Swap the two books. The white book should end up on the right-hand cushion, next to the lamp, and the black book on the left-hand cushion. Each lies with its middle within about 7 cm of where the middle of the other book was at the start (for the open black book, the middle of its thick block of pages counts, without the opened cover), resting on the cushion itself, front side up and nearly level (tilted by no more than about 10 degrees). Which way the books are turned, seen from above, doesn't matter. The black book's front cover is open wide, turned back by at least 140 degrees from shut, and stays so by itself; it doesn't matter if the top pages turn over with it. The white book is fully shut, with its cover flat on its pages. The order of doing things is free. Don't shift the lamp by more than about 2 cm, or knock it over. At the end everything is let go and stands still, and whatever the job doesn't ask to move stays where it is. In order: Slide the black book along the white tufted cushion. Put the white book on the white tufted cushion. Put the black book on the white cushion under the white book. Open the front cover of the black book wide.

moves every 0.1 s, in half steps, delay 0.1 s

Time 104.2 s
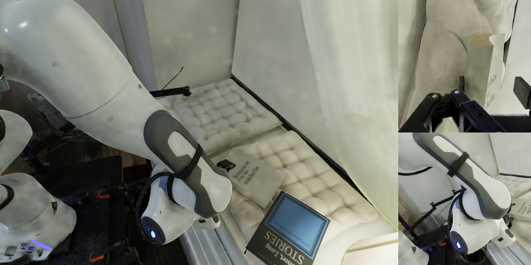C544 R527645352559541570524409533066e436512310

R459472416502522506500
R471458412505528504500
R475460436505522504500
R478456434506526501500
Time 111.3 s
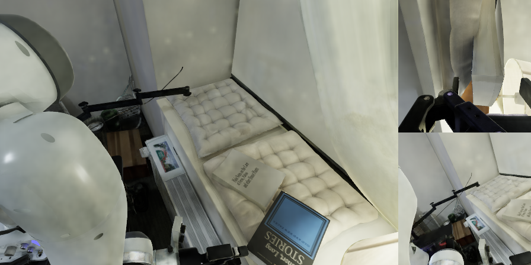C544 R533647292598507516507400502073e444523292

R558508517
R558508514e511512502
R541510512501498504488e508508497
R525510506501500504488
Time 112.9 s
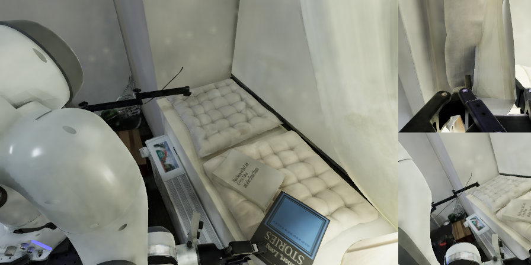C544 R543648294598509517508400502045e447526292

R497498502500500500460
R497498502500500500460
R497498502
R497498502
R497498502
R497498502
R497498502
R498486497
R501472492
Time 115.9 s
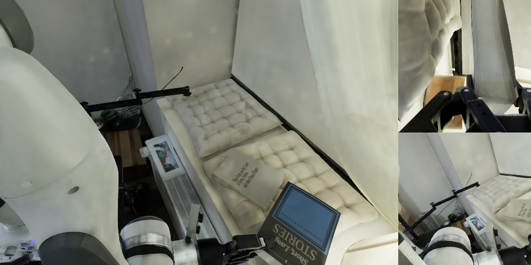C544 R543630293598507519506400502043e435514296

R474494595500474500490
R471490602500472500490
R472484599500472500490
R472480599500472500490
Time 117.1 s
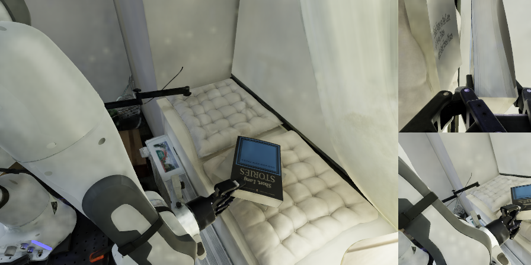C544 R532629333580507559506400504043e434512302

R472480593500474500490
R471480594500472500490
R473480590500474500490
R472480593500472500490
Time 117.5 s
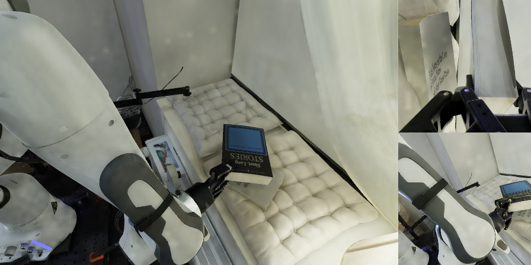C544 R527627346571507570505400505043e434511304

R476482595500472500490
R481482592500474500490
R485486594498472501490
R488490597498472501490
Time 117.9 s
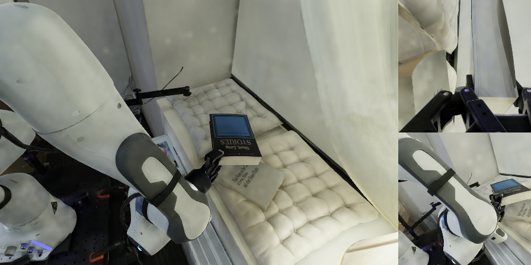C544 R522626360560507580505400505043e434511307

R492496589498474501490
R496504591498474501490
R498514594496474501490
R502520583496478501490
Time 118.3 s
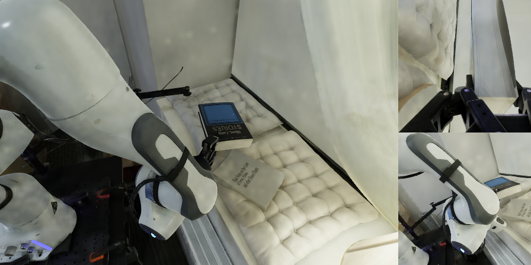C544 R518624372549506587504400504043e434511309

R504528589494476502490
R505534594495476504490
R508534584495478504490
R510534590497478502490
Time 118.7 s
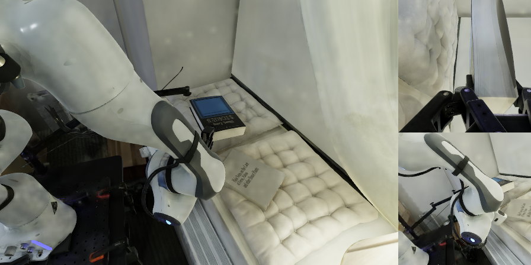C544 R514626385536506593503400506043e438513313

R508536594496476501490
R510534587496478501490
R510540590494480502490
R510546593492480503490
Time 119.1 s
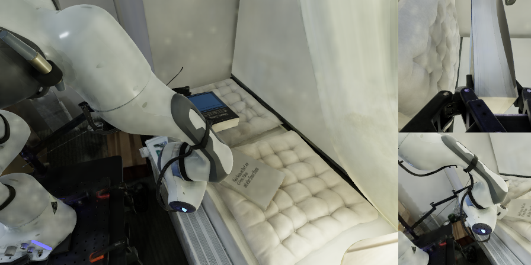C544 R512628396525507597502400506043e442516315

R512540576494484502490
R511550564491490502490
R512560553488494501490
R516558538488498501490
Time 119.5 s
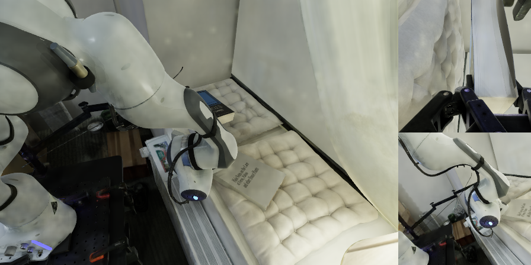C544 R510633407515509598502400509043e446521319

R516552528491500502490
R520538520494500499514
R522530513496502498513
R524524509496502498513
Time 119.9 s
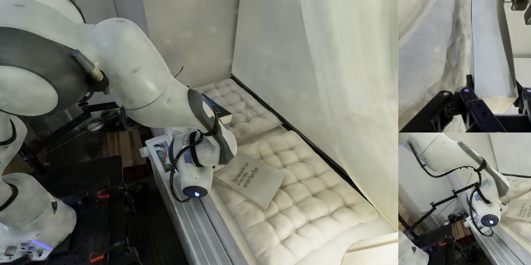C544 R509637410513512598503401512046e448523321

R524524509496502498506
R522526506
R520528507
R518528507
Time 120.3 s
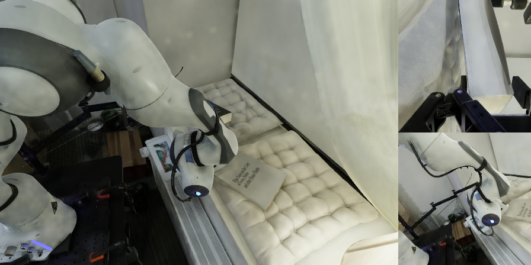C544 R510637410513512598503401512056e449524321

R514526505
R510520503
R508518501
R507516500
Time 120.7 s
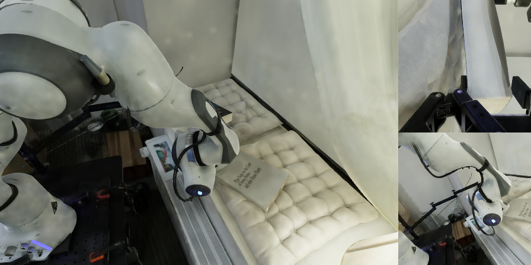C544 R511638411513513598503401512056e450525321

R507528502481502502500
R506538505465502504500
R506536508452502506512
R503522510446502508512
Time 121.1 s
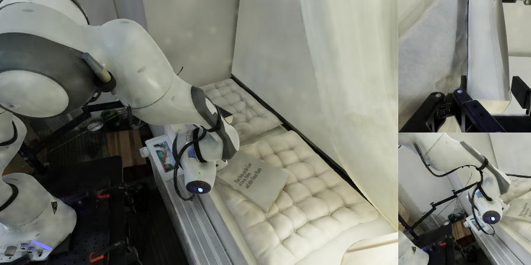C544 R512641411513518598503402517056e449524322

R496510485455500506509
R491510454465502504500
R484504432480502503500
R481502414487502502500
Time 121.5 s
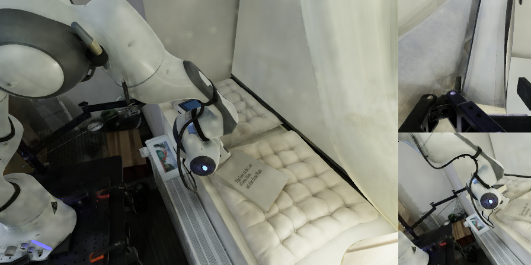C544 R513644413512538592506407537068e445521326

R474478402491502502492
R468458391496502501492
R464414402503502500494
R461374422508502501500
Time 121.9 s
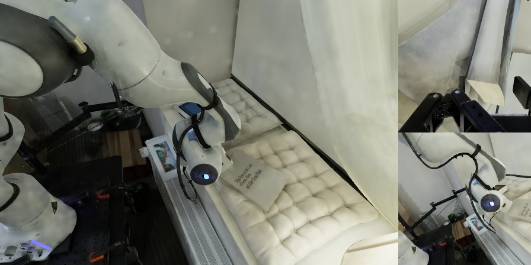C544 R515643402513540591505408540060e442518323

R459394448
R456428468
R454466482
R455490486
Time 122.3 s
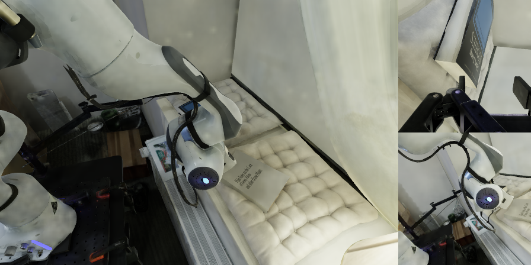C544 R515629395514537592505407536059e434511319

R459500488
R464502489
R470498490
R481494492
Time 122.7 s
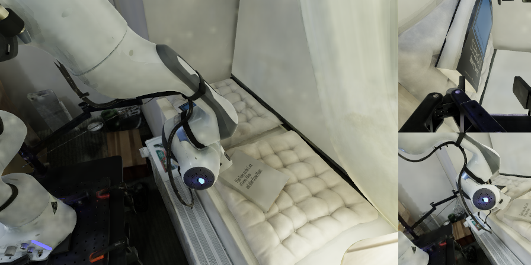C544 R511629394513537592506407536059e432510319

R491492494
R497494500
hold
hold
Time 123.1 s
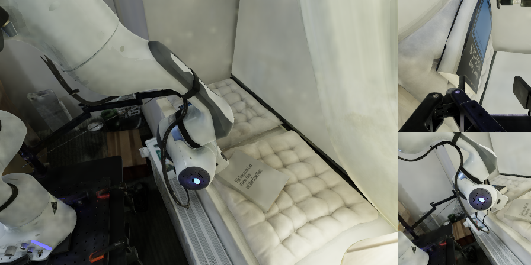C544 R509628393513538592506407537059e430508319

R504504502
R504506499
R504506499
R504504499
R504504502
R504504502
R504504502
R504504502
R504504502
R504504502
R504502502
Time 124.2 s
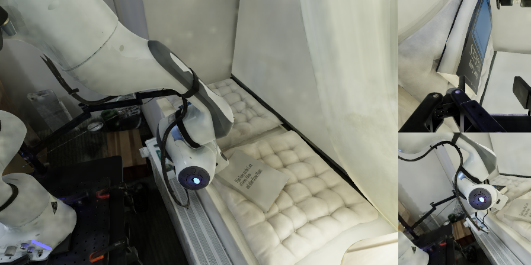C544 R509628393513538592507407537059e430508319

R506500501
R506500501
hold
hold
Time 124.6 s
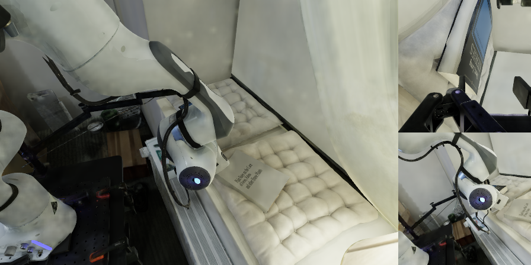C544 R510628393513538592506407537059e430508319

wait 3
R478508521504500499500
R458518541509500498500
R440524560513502498500
R447522552512504496500
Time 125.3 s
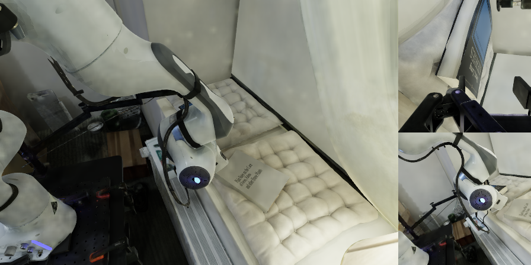C544 R509629395512537592506407536059e431509320

R444522552512504496500
R442520553514506495500
R439520558516506495500
R449518546514506495500
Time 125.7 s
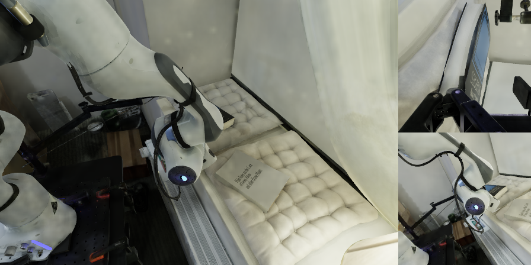C544 R501633404512532594506405531059e433510322

R454522552511506494500
R460522560509506496500
R469516548508506497500
R478518554505506496500
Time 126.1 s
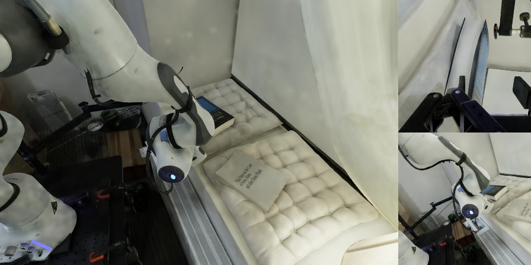C544 R494636412513526596505404526059e436513324

R492518556502506496500
R513512550502506496500
R526510545500506497500
R539510538499506496500
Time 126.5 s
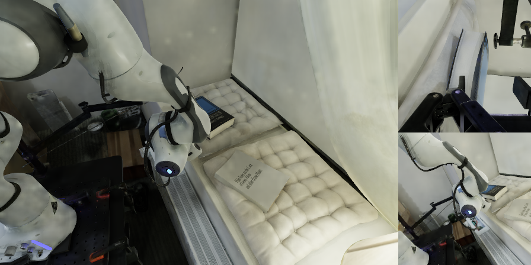C544 R490638421512523596505403523059e439515328

R544512532498506497500
R544512532496506498500
R542512533494506499500
R537506530496506501500
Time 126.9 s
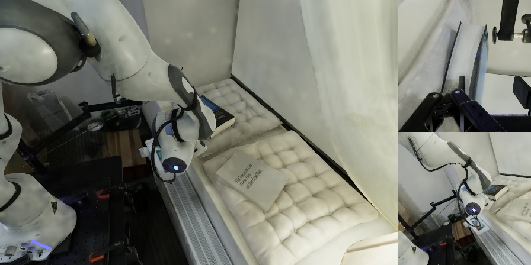C544 R495639425512522597504403522059e441518329

R535498526496506501500
R527484520496506501500
R522470513496506501500
R520454513497506500500
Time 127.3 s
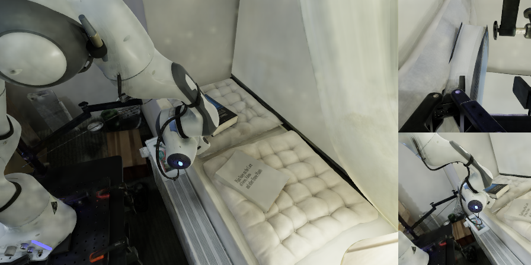C544 R497638427513523597504403522059e442519330

R520440513497506500500
R524424515496506498500
R529414518496506498500
R543400530496504498500
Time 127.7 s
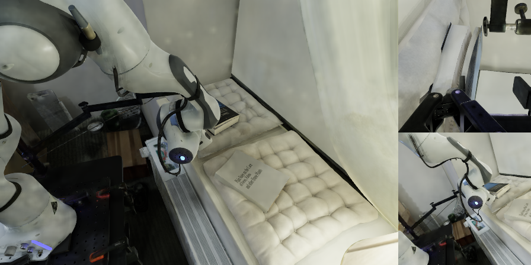C544 R500633429513522597505403522059e440517330

R554392539494504499500
R568396551494504499500
R578404561494504499500
R582428566494504499500
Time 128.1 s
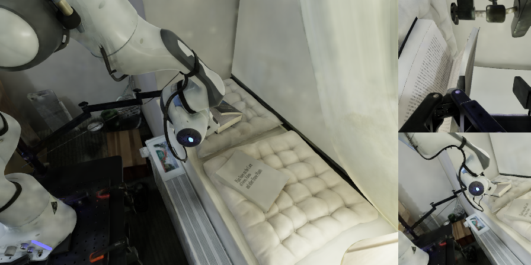C544 R507618435513522597504402522059e435513330

R582452566494504499500
R573474558496504501500
R576498561496504501500
R580514563497504502500
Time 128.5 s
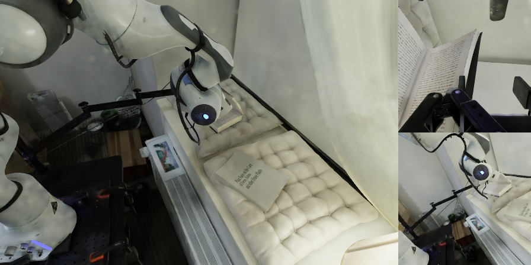C544 R517608444514522596503403522059e436514333

R574518559497504502500
R578528564
R579534566
R574534562
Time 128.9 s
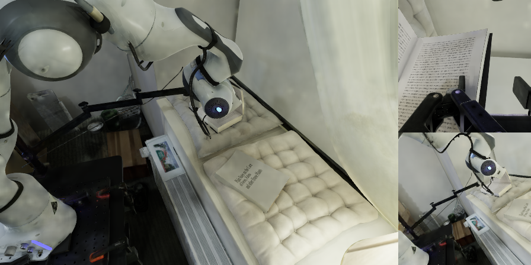C544 R525608450514522596504403522059e441520336

R574544562
R576554561
R569554556
R539534516488504497525
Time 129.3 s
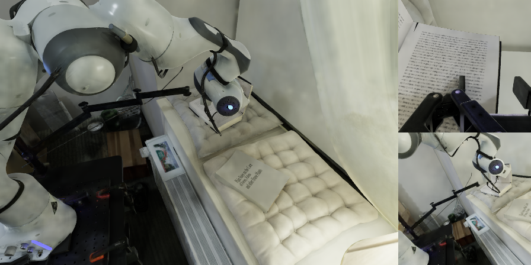C544 R535614459514523596504403522059e449530341

R509510476478504494525
R488486447474502492522
R471466424470502490511
R452460409467502490500
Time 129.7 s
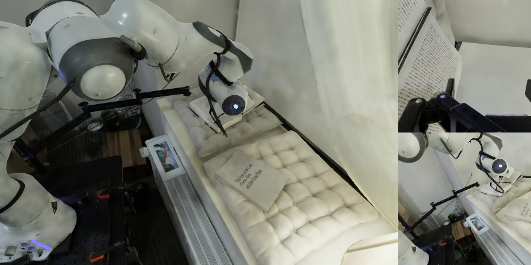C544 R539617458514529595500404529084e450533343

R441462402466502491500
R432464396464502492500
R428466394464502492500
R428468394464502492500
